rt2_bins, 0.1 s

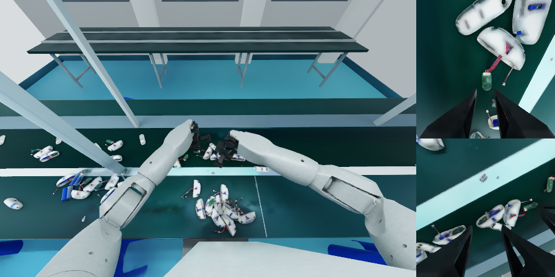R 531 -17 91, 9 17 -98, 42 89 20, 55. L 609 142 50, -1 -4 -100, -99 -16 1, 34. Base. Head 0 54. Camera 160 59 791, 58 0 -81, 0 -100 0

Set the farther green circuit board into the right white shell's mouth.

0 128 128 128 128 128 128 98 129 127 125 128 127 128 157 128 128 128 128 128
